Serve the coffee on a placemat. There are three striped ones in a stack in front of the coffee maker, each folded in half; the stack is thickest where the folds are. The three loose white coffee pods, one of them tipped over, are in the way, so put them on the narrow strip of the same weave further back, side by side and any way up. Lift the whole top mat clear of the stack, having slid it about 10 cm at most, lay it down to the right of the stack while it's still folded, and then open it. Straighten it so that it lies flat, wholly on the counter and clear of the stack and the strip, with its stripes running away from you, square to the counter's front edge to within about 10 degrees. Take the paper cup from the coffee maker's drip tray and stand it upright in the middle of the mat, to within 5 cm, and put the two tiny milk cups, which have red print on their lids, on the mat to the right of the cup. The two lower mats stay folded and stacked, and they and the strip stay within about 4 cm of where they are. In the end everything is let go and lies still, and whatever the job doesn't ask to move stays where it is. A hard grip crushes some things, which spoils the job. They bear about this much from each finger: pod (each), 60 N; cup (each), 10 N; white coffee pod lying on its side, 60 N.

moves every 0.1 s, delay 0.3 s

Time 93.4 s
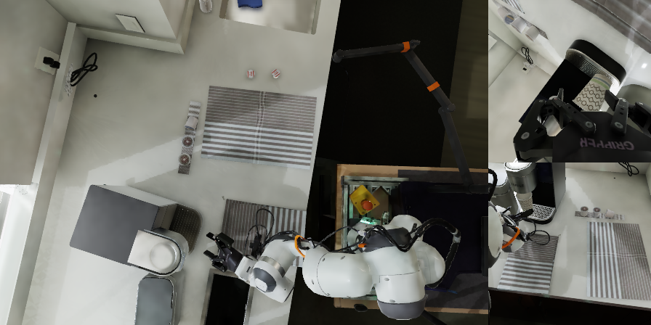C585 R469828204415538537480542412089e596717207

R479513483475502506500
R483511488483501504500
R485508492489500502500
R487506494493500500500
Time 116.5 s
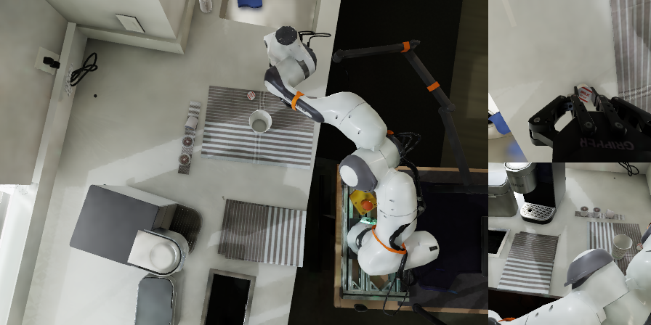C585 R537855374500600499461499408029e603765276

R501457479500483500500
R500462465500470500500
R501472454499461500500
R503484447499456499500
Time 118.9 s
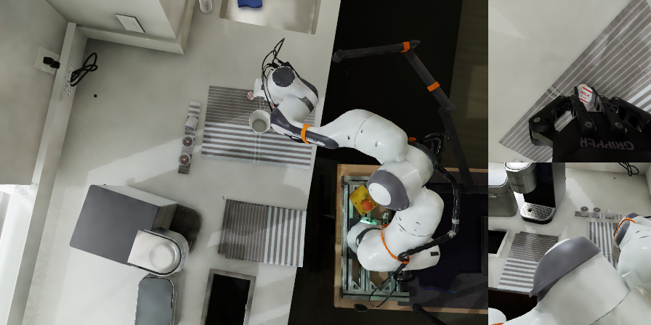C585 R536854342501600500558500419029e614740266

R497499500
R497500499
R498500499
R498501499
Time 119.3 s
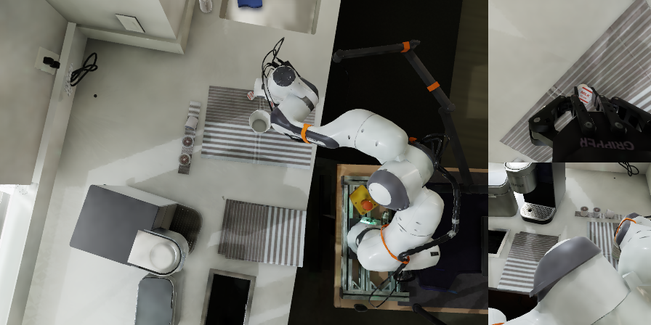C585 R535854342500600500558500419029e614740266

hold
hold
hold
hold
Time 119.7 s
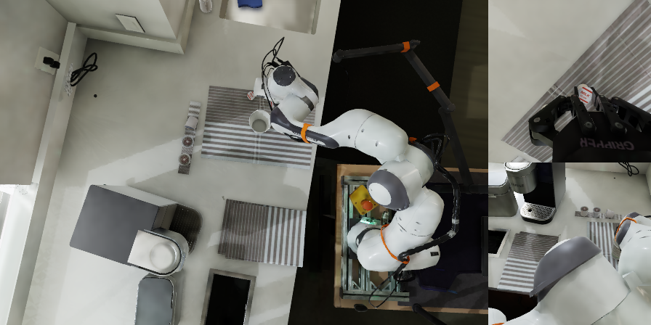C585 R535854342499600500558500419029e614740266

hold
hold
hold
R501499499500500499529
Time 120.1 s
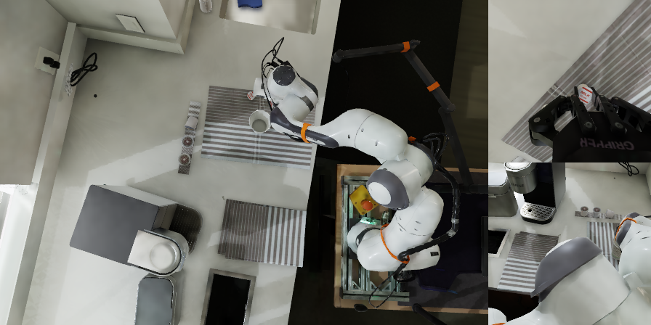C585 R535854342499600500558500419029e614740266

R501500499500500499529
R501500499500500499526
R501499499500500499517
R501491499500500499508
R501483500
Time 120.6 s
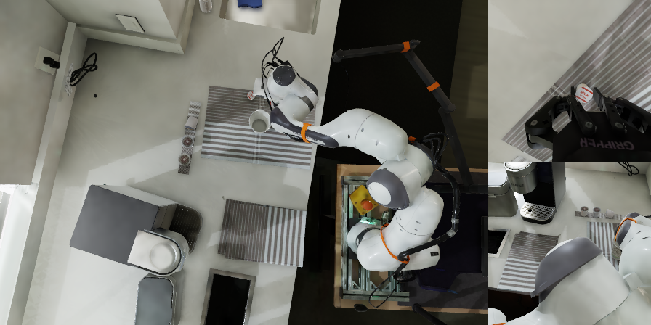C585 R535854342499600500558500419050e614740266

R501460500
R502440499
R504427499501500499517
R506422498501500499517
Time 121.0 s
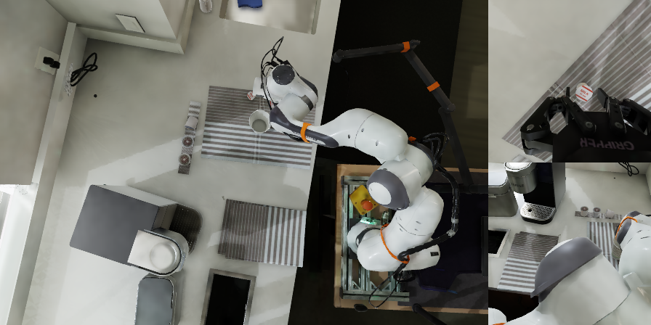C585 R534851342499600499558500419058e614739265

R506432497501500499528
R506444496501500499518
R506462497501500499514
R505475497500500499508
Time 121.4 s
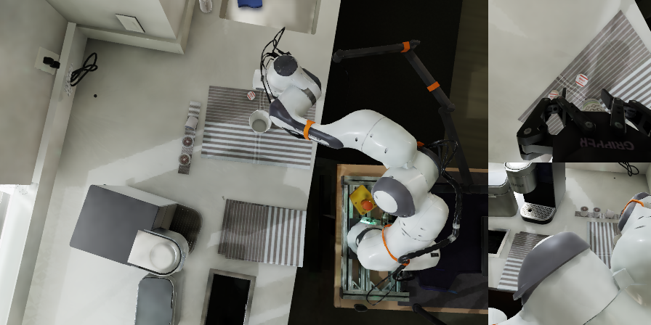C585 R533830343499600499558500419075e615734261

R505487498
R505494499
R504497499
R504498499
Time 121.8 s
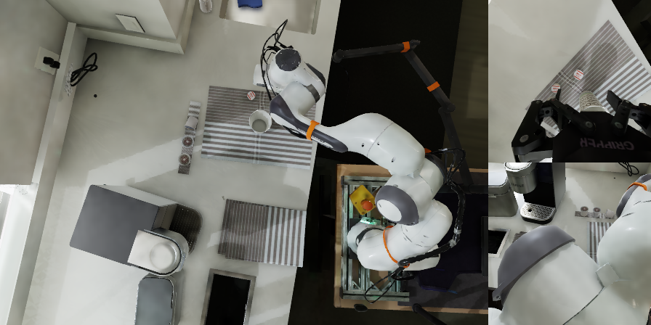C585 R534820342500600499558500419089e616731257

R503498499
R503498499
R502498499
R502499499
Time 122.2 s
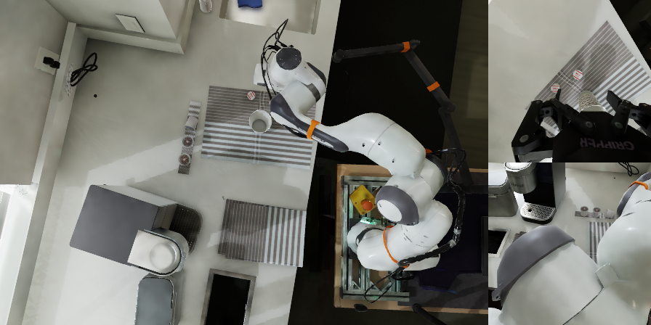C585 R534820342499600499558499419089e616731257

R502500499
R502501499
R502501499
R502502499
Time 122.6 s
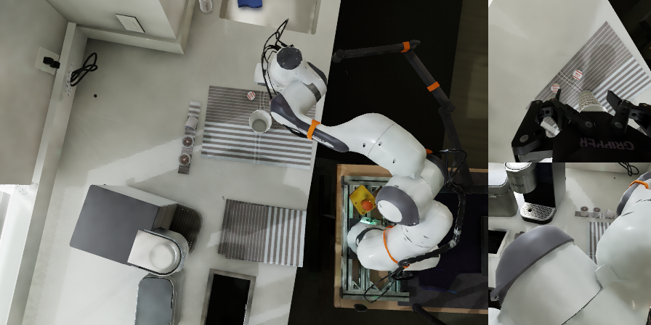C585 R534819342499600499558500419089e616730257

R501502499
hold
hold
hold
hold
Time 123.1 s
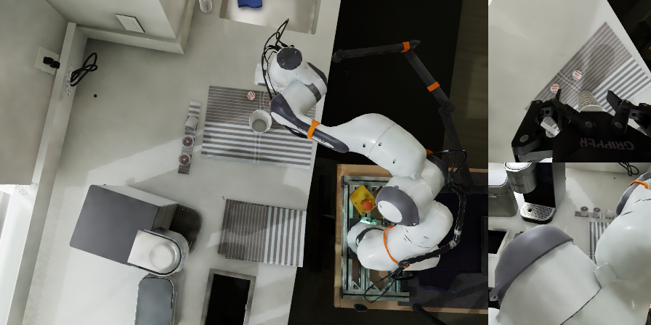C585 R535820342500600499558499419089e616730257

hold
hold
hold
hold
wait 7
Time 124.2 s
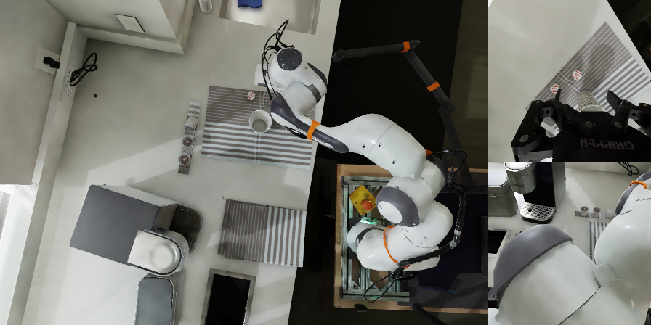C585 R535820342500600499558500419089e616730256

done
